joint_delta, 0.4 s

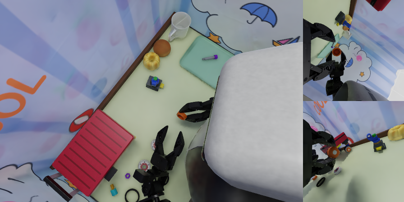R joints 74 -33 7 -141 -118 9 2, 146 -68 149, 66 61 -43, -64 16 -76, 41. L joints 23 48 -48 -101 53 -30 -48, 144 7 148, 26 -95 18, -80 -11 59, 64. Camera 200 85 871, 12 -17 -98, -82 -58 0

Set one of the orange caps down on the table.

R468515532517481512505487 L500500500500500500500501
